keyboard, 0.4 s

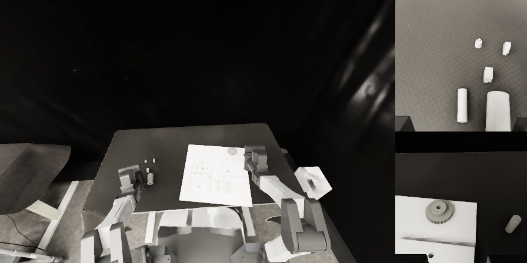R 266 774 498, 0 52 86, 100 -1 1, 13. L -331 815 387, -22 64 73, 96 0 29, 33. Camera 865, -1 72 70, 100 2 0

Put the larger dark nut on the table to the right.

R> d32 f22 s29 e4 x13
